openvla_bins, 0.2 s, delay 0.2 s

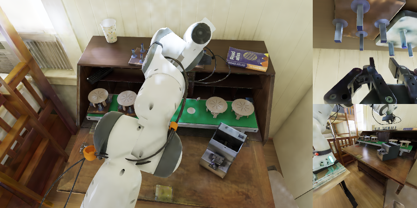R 158 -295 1000, 5 -20 98, -100 -1 4, 33. Camera 947, -4 -63 -77

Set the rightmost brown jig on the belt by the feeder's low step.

119 139 114 125 120 156 99
